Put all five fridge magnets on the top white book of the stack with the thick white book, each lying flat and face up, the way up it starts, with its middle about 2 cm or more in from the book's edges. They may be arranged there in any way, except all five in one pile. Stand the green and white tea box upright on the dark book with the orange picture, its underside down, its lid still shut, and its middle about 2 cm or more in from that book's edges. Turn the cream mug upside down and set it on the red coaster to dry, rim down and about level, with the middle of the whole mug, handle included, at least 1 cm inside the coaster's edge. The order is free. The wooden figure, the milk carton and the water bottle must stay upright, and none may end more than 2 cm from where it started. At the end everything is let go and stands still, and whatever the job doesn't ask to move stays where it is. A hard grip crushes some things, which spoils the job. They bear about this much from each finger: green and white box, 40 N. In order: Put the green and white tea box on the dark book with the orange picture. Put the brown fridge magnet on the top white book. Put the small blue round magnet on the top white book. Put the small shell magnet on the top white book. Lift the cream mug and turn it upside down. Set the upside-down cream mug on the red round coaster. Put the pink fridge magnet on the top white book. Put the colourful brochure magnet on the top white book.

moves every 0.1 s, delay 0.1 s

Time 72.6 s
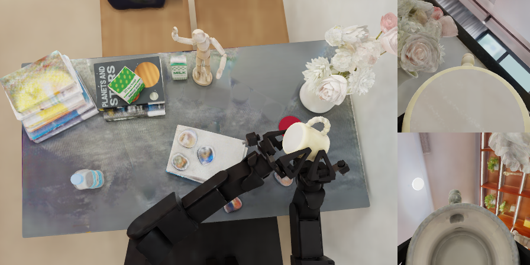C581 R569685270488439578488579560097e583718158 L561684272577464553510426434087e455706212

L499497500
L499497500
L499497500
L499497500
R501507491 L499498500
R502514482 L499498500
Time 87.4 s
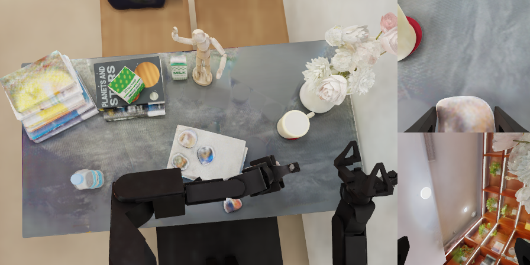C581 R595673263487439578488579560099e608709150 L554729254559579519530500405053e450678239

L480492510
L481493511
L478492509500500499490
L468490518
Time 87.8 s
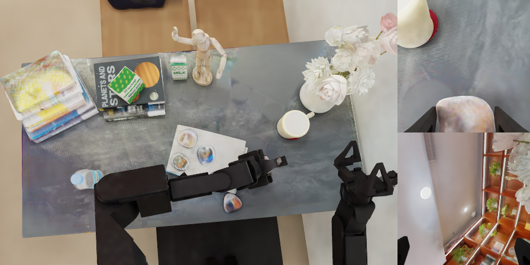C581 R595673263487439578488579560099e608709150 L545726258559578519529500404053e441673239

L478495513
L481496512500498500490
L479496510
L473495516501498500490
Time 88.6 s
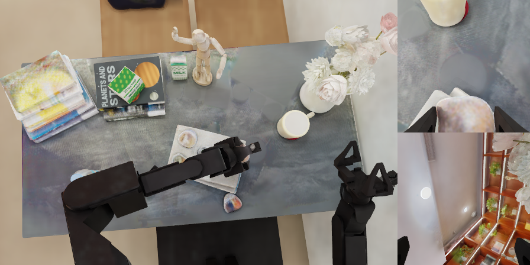C581 R595673263487439578488579560099e608709150 L529723266560578520532500405053e428667236

L483508512500497502490
L489506508
L494507506
L496509505
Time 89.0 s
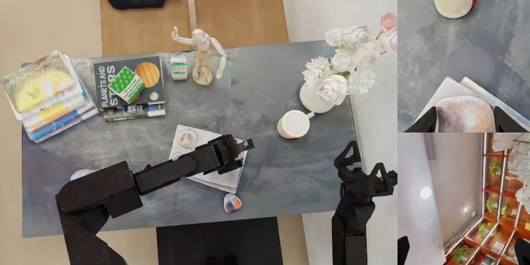C581 R595673263487439578488579560099e608709150 L525724268559578521533501406053e426666235

L495511504
L495512503
L495514502499499501490
L495513501
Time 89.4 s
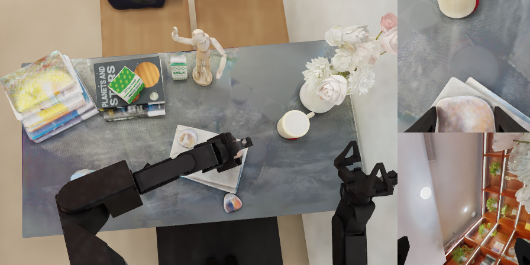C581 R595673263487439578488579560099e608709150 L525725270559577522534501406054e426666235

L496511500
L497510498
L497510498
L497510498
L497510498
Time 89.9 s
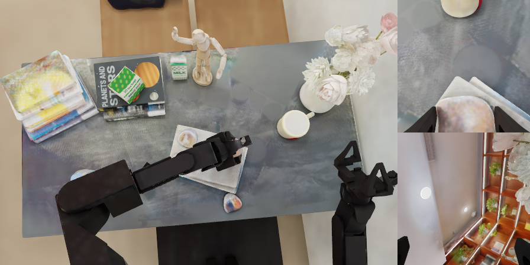C581 R595673263487439578488579560099e608709150 L524726271559578522534500406054e426666235

L498508497
L499505497500500501515
L500503498500500501515
L500502498500500500513
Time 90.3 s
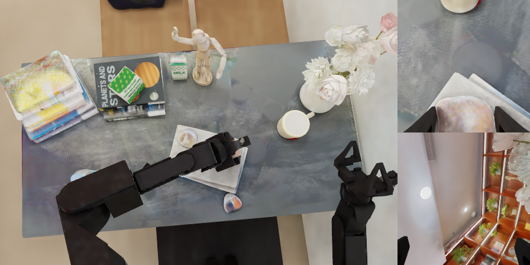C581 R595673263487439578488579560099e608709150 L524728270559578521535500406064e426667235

hold
hold
hold
hold
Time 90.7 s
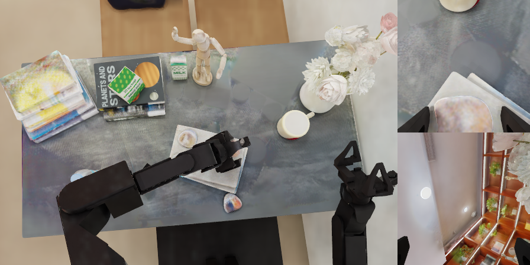C581 R595673263487439578488579560099e608709150 L524728270559578521535500406066e425667234

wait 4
L498490499
L496481499
L497475493501497499500
L499472490502494498500
L502474475501493496532
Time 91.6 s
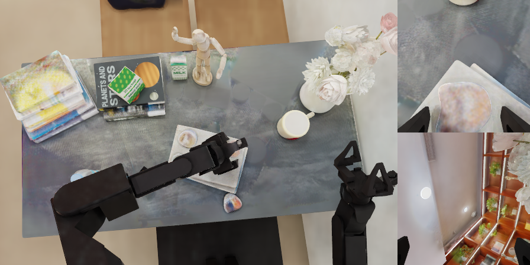C581 R595673263487439578488579560099e608709150 L520724268555580526541501409066e422667232

L501481464501491496532
L502489462500494497519
L504492461498494497500
L502493464499491498500
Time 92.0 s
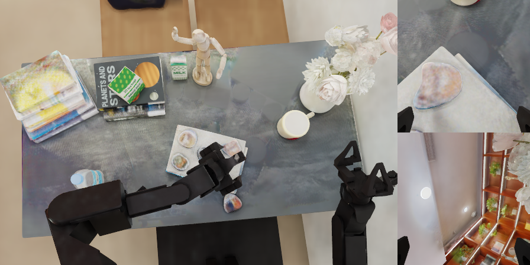C581 R595673263487439578488579560099e608709150 L518720258551578536556502417097e419672227

L502497456497492498500
L504502454496492499500
L506504456496490500500
L509505461496493500500
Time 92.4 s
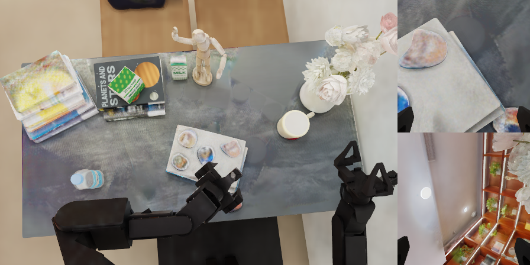C581 R595673263487439578488579560099e608709150 L514722245540580544572503430097e421681221

L517506459496494498500
L513507464497490500500
L515510464494494500500
L516509469496494499500
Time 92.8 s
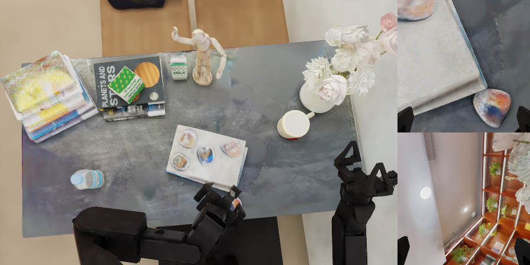C581 R595673263487439578488579560099e608709150 L516727231532583544580501440097e429691218

L511508477498491500500
L513513474495494501500
L512514485497496501500
L510513493499496501500
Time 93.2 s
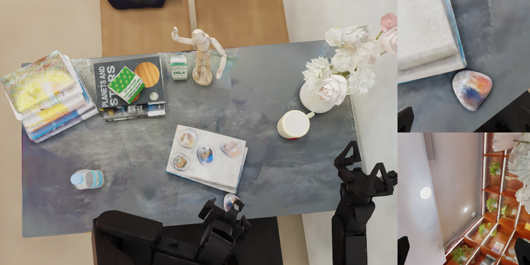C581 R595673263487439578488579560099e608709150 L518730223526585545587500450097e438698215

L508511495499496501500e509515484
L509509497e505513484
L506507503
L505505509
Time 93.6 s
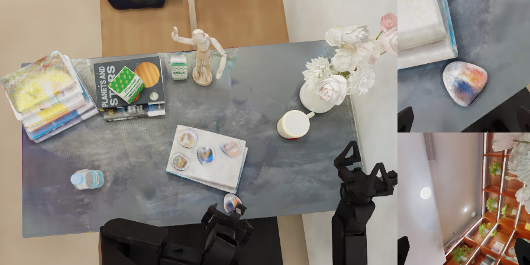C581 R595673263487439578488579560099e608709150 L519734221524585546588500453097e440702210

L505506508
L504506507
L504505505
L504502503e501504495
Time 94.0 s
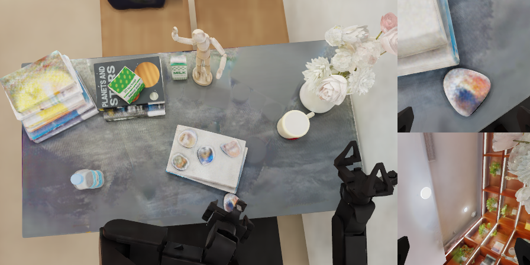C581 R595673263487439578488579560099e608709150 L520736223524585547588501453097e440703210

L504501502e501503495
L503500502
L502499503
L503499504
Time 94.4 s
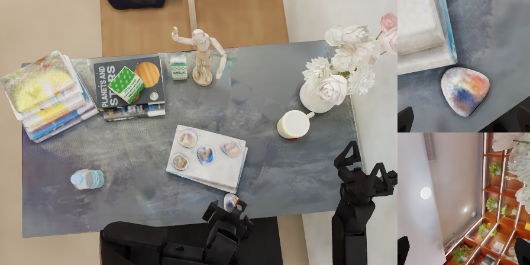C581 R595673263487439578488579560099e608709150 L520737223524586545588500453097e440703208

L503499504
L503499503
L503498501
L503499501
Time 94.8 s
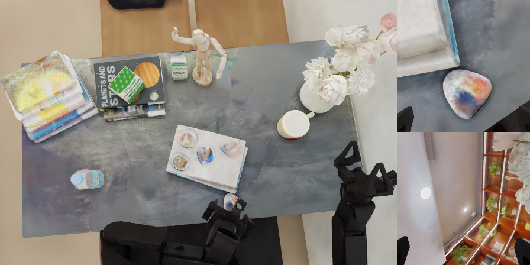C581 R595673263487439578488579560099e608709150 L520737223524586546589500454097e440703208

L502499501
hold
hold
hold
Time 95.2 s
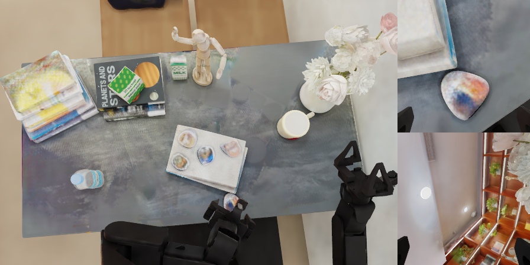C581 R595673263487439578488579560099e608709150 L521736224524585546589500454097e440704208

hold
L503512506500498500500
L507524511500496500500
L506530510499497501500
L504529506
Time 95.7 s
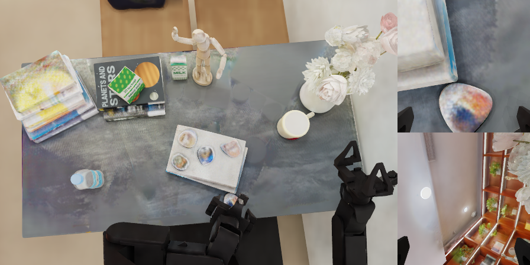C581 R595673263487439578488579560099e608709150 L524743228524585547589499455097e441705207

L499520504
L498513500
L500509496
L500508496
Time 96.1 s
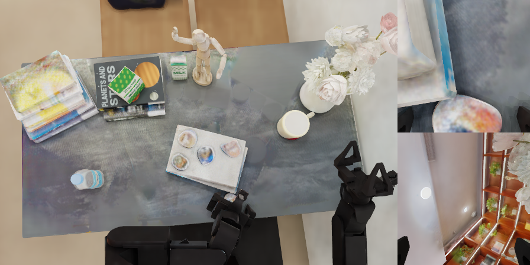C581 R595673263487439578488579560099e608709150 L524748230523585548590500456097e442706205

L500507496
L499506496
L498506496499500501460
L499506496499500501460
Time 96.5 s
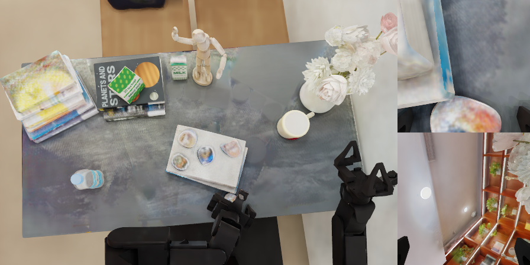C581 R595673263487439578488579560099e608709150 L525748230524584548589500455084e442707204

L497506496498499501460
L497506496498499501466
L497506496498499501468
L497506496498500502468
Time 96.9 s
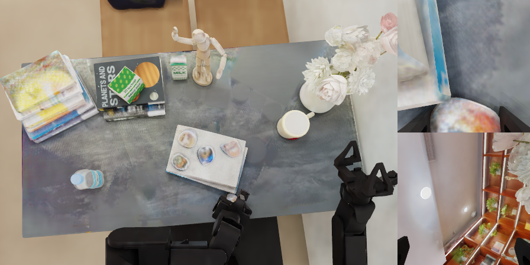C581 R595673263487439578488579560099e608709150 L525748230524584548590500456062e442707204

L497506496498500502468
L495497493
L493489490
L497476488
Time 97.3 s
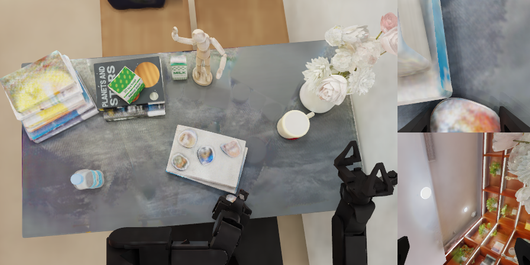C581 R595673263487439578488579560099e608709150 L523748227521587545591500458062e443707205

L498465492502502498490
L501470501504502497490
L502484502503503497490
L500492501502502499490
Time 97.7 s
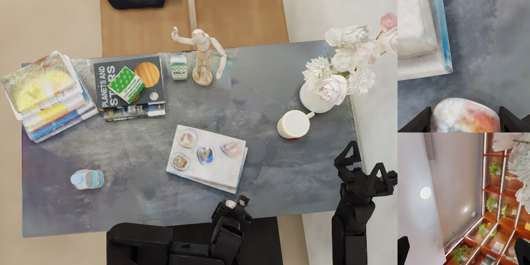C581 R595673263487439578488579560099e608709150 L523741225522586545590500457062e443705207

L499492502
L500493502
L500492503503501499490
L499494503
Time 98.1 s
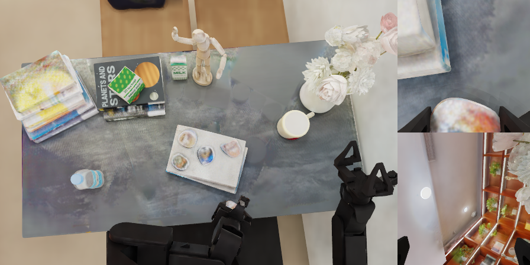C581 R595673263487439578488579560099e608709150 L523740225522586546590500457062e443705208

L499497501
L498499501
hold
hold
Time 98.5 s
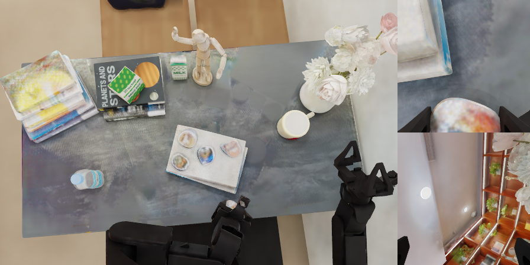C581 R595673263487439578488579560099e608709150 L523739225523586546590500456062e443705208

hold
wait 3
L498489502500502499490
L496479504500504498490
L493470513502507496490
